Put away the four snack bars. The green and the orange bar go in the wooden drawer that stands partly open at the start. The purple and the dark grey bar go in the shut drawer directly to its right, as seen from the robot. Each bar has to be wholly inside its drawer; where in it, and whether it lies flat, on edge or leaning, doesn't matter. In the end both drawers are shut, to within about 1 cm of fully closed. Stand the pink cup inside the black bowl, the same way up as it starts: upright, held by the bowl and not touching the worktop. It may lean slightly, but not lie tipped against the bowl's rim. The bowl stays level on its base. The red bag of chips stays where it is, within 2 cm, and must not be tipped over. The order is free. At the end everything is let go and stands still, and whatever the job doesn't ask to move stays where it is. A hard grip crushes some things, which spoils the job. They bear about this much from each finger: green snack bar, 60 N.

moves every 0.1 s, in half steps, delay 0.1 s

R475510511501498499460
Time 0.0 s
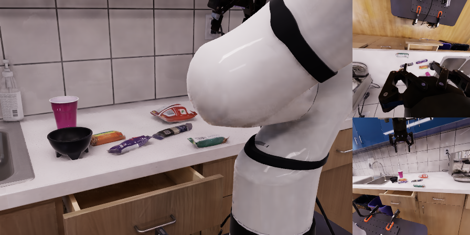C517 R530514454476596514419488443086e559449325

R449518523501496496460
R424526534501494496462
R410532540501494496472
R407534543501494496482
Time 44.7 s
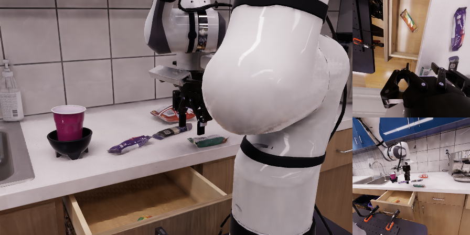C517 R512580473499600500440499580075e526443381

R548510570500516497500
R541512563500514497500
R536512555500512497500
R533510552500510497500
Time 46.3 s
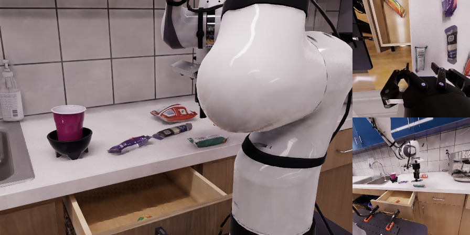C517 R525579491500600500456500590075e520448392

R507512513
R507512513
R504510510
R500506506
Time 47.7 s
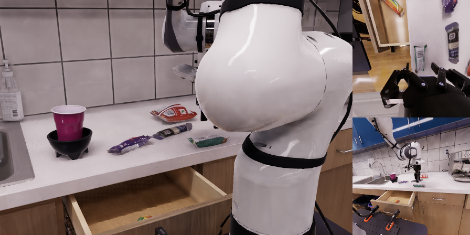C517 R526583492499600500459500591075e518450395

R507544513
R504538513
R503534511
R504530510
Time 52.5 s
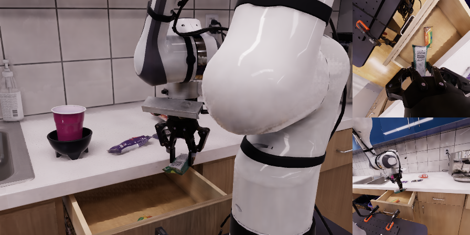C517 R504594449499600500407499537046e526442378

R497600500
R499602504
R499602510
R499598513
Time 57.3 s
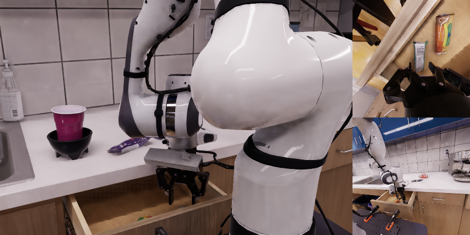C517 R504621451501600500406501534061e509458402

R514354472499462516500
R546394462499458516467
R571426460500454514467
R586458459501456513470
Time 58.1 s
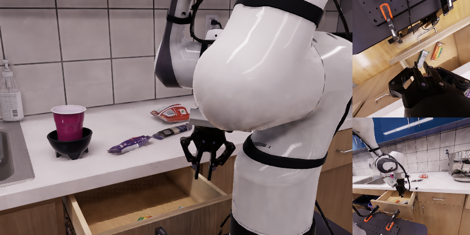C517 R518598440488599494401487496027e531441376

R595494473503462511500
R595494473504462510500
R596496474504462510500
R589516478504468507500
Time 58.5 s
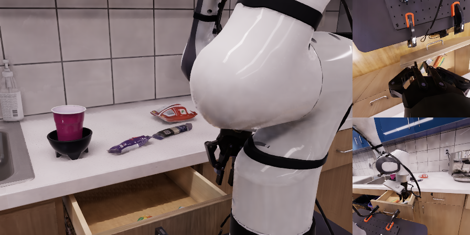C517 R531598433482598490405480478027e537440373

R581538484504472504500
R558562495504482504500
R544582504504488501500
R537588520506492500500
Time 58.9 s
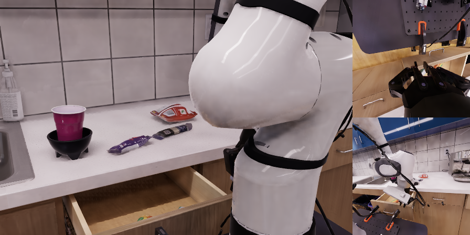C517 R537602428474596491410472466027e537441376

R533588532506492497500
R529570545507494499500
R520552554508496500500
R513538561510498501500
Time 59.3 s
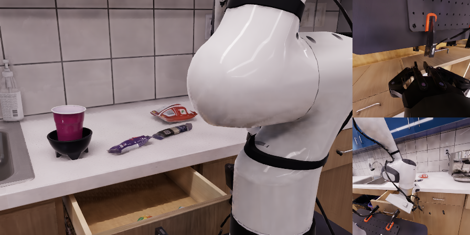C517 R537611430470595495412470463027e529446390

R506530565511498503500
R499530572514498506500
R492530585517500506500
R486536599520500508500
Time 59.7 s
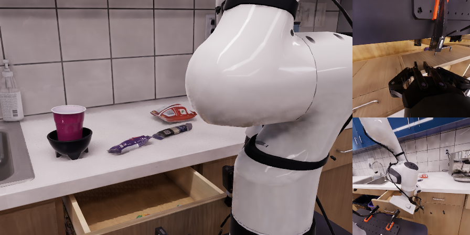C517 R534613436465594500414468460027e528449396

R482542606521500510500
R479550609526500514500
R479556609528498517500
R482564603534498522500
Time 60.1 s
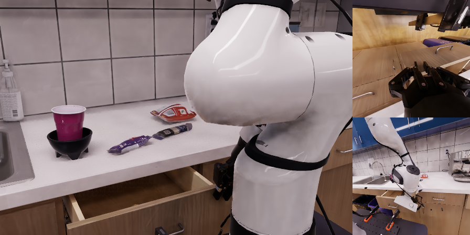C517 R528615448457589512417466456027e527453402

R484570599538496524500
R486576593540496525500
R486580591540494525500
R483578588538494524500
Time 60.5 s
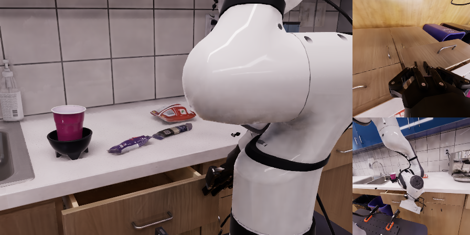C517 R522620461443577530424464447027e529461412

R482576584534496522500
R489568562523496514500
R489560554510498507500
R489552545
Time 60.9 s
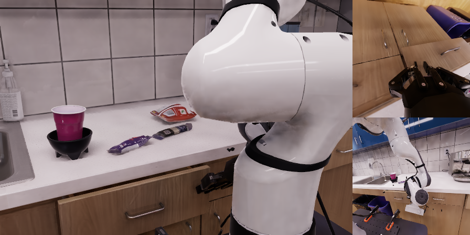C517 R518624472434562542429466438027e533471421

R485544541
R486540537e486538526
R489540528494502497500e486534523
R493540521492502497500
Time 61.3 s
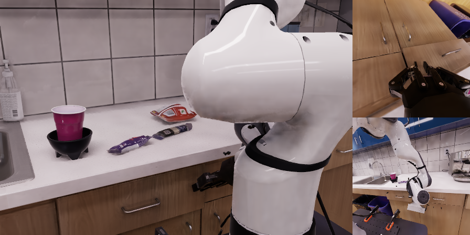C517 R515626478433560543430467436027e532474424

R497540517489502497500
R497540514489502497500
R499540513489502497500
R499540513489502497500
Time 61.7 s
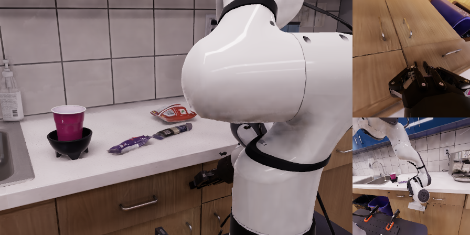C517 R514626482432559543430468436027e531475425

R500540511487502496500
R500540508490502496500
R500540508490502496500
R500540508490502496500
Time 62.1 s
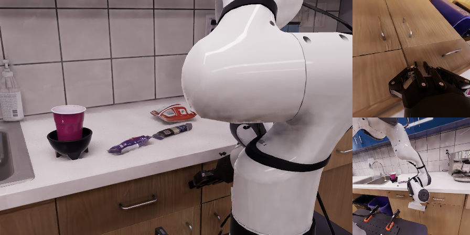C517 R513626482432559543430467436027e530475425

R500540508490502496500
R500540508490502496500
R500540508490502496500
R500540508490502496500
R500540508490502496500
R500540508490502496500
R500540508490502496500
R500540508490502496500
R500540508490502496500
R500540508490502496500
R500500500500500500500
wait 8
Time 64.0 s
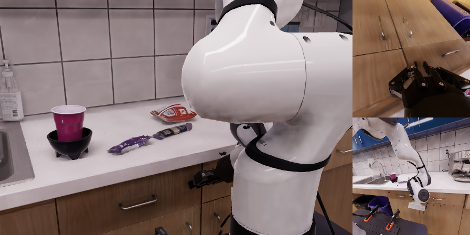C517 R513625482432559543431468436027e531475425

hold
hold
hold
hold
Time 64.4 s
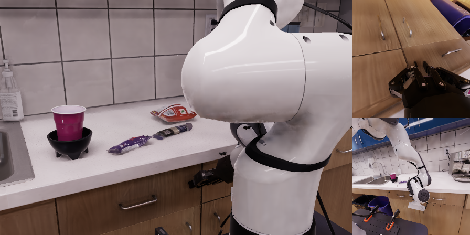C517 R513625482432559544430467436027e531475424

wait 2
R523492483493502499500
R545480466489506497500
R569472453482510496500
R587470440476512496500
R599482451467520502508
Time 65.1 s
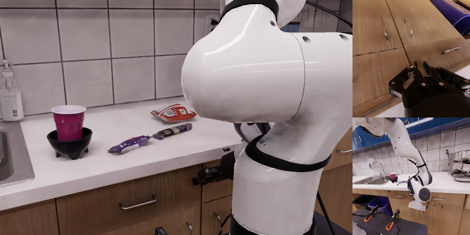C517 R518622482434560544428466439027e533472423

R599492468462528507508
R596506491460534512505
R593518505459536513500
R592526518459536513500
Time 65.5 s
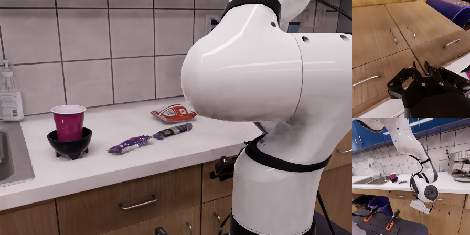C517 R531618481437563545423455455035e538468419

R595532524459534513500
R595540526459534513500
R598548526458534512500
R593552525459536513500
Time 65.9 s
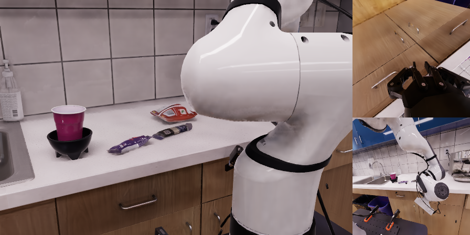C517 R544616488441565547421444478035e541469420

R589552524462536516500
R581552518468538521500
R575550515473542524500
R569548512478544528500
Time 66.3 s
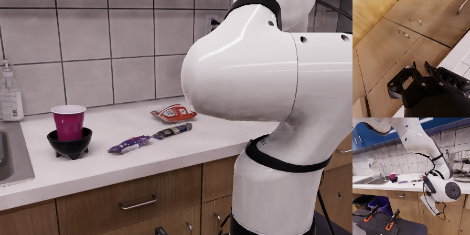C517 R556617495444566550424435501035e545473422

R564544515482546533500
R558542518485548533500
R555542521486550534500
R554542522486548534500
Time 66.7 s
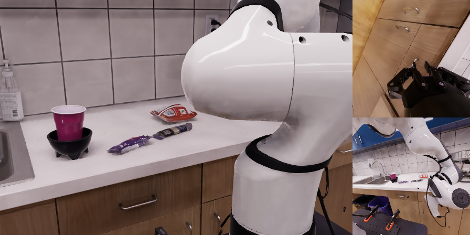C517 R565618500448562559436426522035e550477424

R550542518487546533500
R540540511489534526500
R534540505490530521500
R528538503490526521500
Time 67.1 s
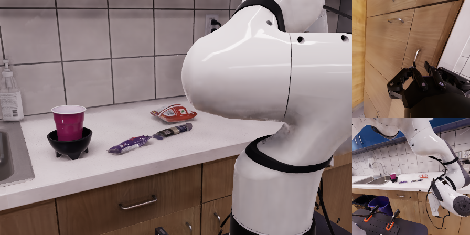C517 R572619505454557568453420536035e554479425

R525538503490524518500
R524540498492520517500
R523540497492518514500
R521542496492518514500
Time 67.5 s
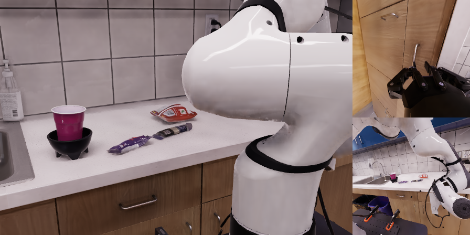C517 R575619508457555572463417542035e555481425

R520542494492518514500
R518542493490516513500
R514542489490512510500
R511542486493508507500
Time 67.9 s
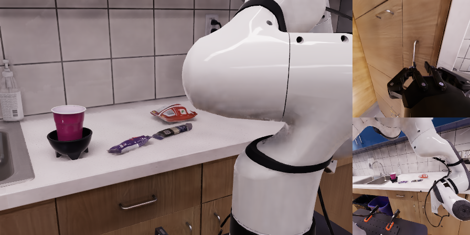C517 R578619509460554574470416545035e556481425

R508542486493506504500
R507544484493504504500
R506544483493504504500
R507544482493504504500
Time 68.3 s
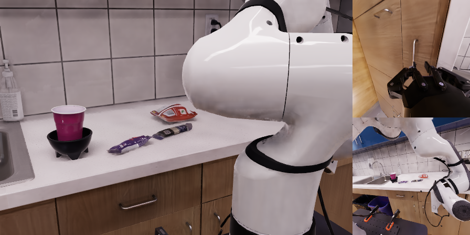C517 R578619510460553575472415545035e556482425

R506538483494504503500
R504526490
R503510497
hold
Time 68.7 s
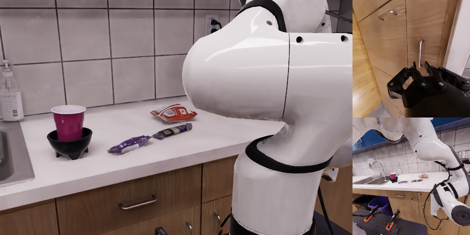C517 R579624507461555574474416548035e557485426

R501492501
R500492500
R499494499
R497494497
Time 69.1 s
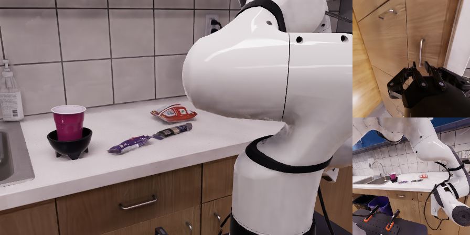C517 R579625508461555574474416548035e557485427

R496496499
R494496497
R496496496
R496496496
R497496497
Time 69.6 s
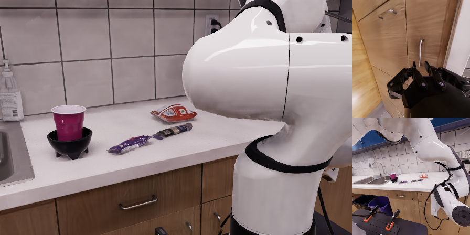C517 R579624508461555574474416548035e557485427

R499498496
R499496496
R499496496
R493506507
R486514520
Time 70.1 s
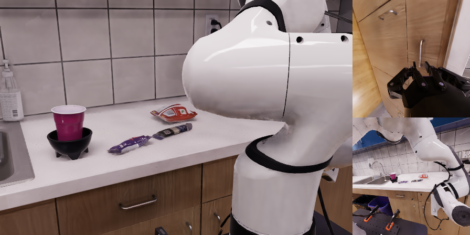C517 R579624507461555574474416548035e557485427

R482524530
R478534537499500501500
R485536535
R492540531
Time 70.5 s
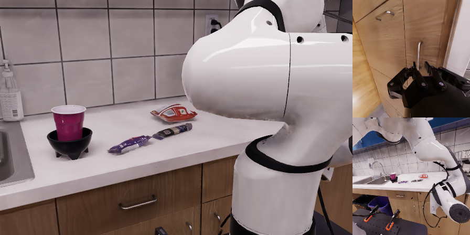C517 R576624510460554574475416548035e555486427

R500536523
R506532517
R509528514
R509524514
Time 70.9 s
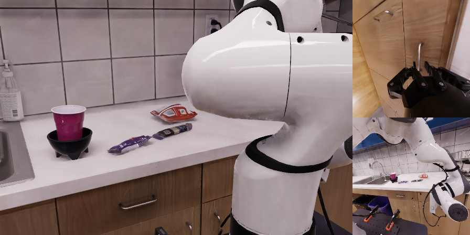C517 R574626512459553574475416547035e555488429

R509524514
R507522510
R504518507499500499464
R504510504500500500464
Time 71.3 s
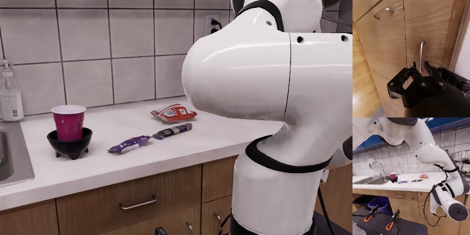C517 R575628513460555574475416548033e555489429

R504502501500500500468
R504498499500500500478
R506500494499500499487
R506502491499500499491
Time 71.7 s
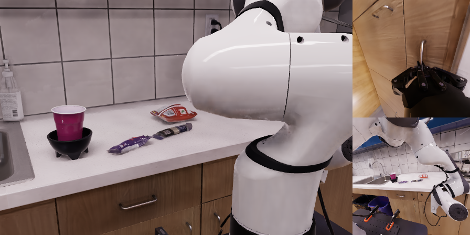C517 R575629514460554574475416548008e555490430

R506502491499500499491
R506502491499500499491
R506502491
R506502491
R506502491
R506502491
R513496479
R518492465
R529492445491500494491
R539492426486500492491
R550492406479500487491
R557492394472498483491
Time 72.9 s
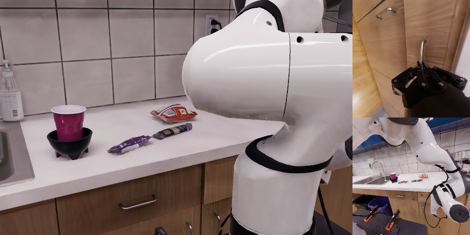C517 R577629510461556573474417550008e556489429

R562492387467500482491
R562492384466500480491
R562490387466500480491
R559490389466500480491
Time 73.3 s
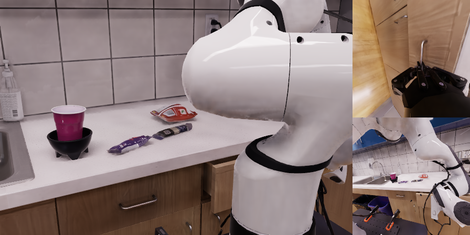C517 R584629497465568564468427560008e556483426

R559490392473500485491
R557488394480500489491
R556488395486500492491
R557486394490500493491
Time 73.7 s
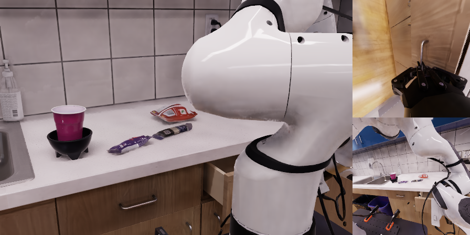C517 R591630484469577555464437569008e555479424

R557486394493498496491
R555486399496498496491
R542486421
R536486432
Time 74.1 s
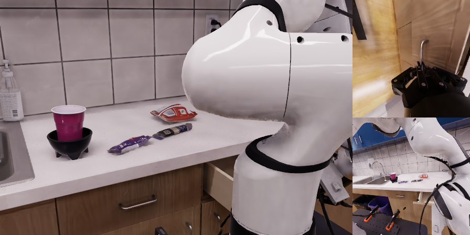C517 R598630470472581552464441572008e557477422

R531486443
R527484453
R522484457501494499491
R520484466
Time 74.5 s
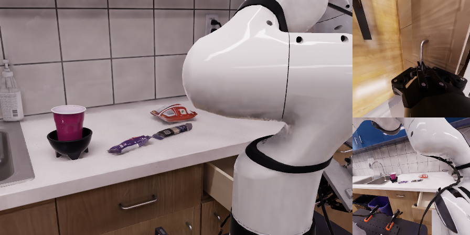C517 R602630462472581551464442573008e560476420

R514484474
R510484484
R503484497
R499484504
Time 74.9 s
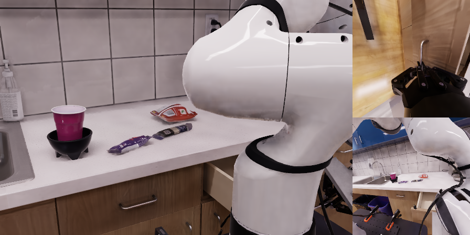C517 R604630460473582551464442573008e561476420

R496484510
R493484516
R492484520
R489484523
R489484523
R489484523
R489484523
R489484523
R489484523
R492484520
R492484517
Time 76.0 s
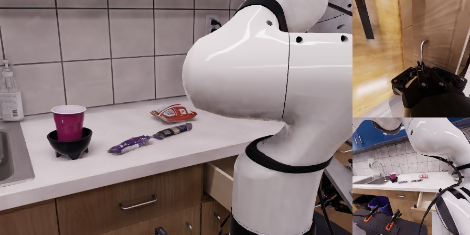C517 R603630461473582550462443573008e560476420

R494484511
R497484508
R499484504
R499484504
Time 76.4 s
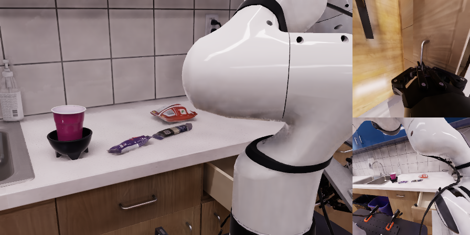C517 R603630462472582550461443572008e559476421

R499484504
R499484504
R499484504
R499484504
R499486504
R499486504
R499486504
R499486504504502501515
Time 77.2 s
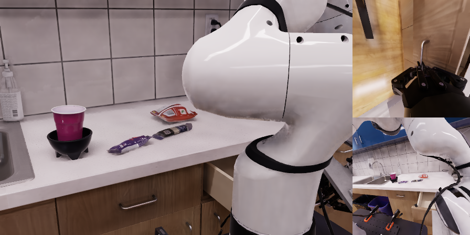C517 R603630462472582550461443572008e559476421

R499486504504502501515
R499486504504502501514
R501494499500502500506
R496508493
